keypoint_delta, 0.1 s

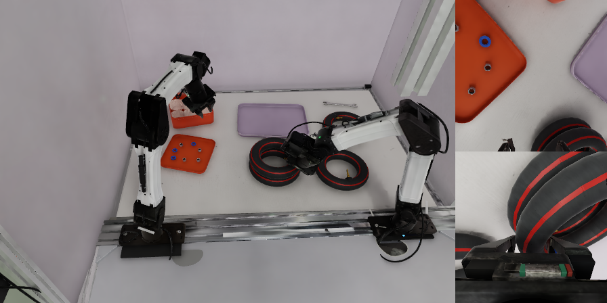R 250 869 808, -7 81 59, -85 -35 38, 43. L -80 739 938, 19 95 27, 78 -31 55, 29. Camera 939, 0 71 71, 100 0 0

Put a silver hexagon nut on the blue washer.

R500502499491497501509506492 L484569518465520464481501453
